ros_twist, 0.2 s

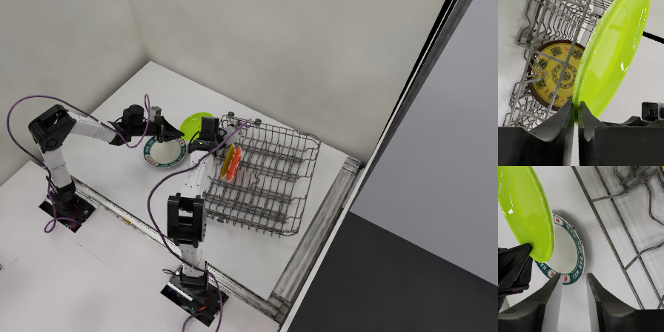R 407 -63 192, 57 38 -73, -24 -77 -59, 23. L 428 76 138, 71 -61 -35, 39 -7 92, 5. Camera -151 -598 1257, 45 28 -85, 53 -85 0

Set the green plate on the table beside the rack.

right_twist: {linear: {x: -0.013, y: -0.033, z: -0.019}, angular: {x: -0.44, y: -0.10, z: -0.03}}
right_gripper: {position: 0.024}
left_twist: {linear: {x: 0.012, y: 0.118, z: -0.038}, angular: {x: 0.11, y: 0.07, z: 0.12}}
left_gripper: {position: 0.000}
